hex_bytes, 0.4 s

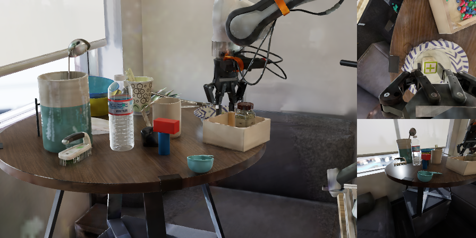R 138 423 1575, 0 100 0, -90 0 -44, 41. Camera 461, 0 27 96, 100 1 0

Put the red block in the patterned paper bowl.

9F3B485627FB7FFC3F5B1
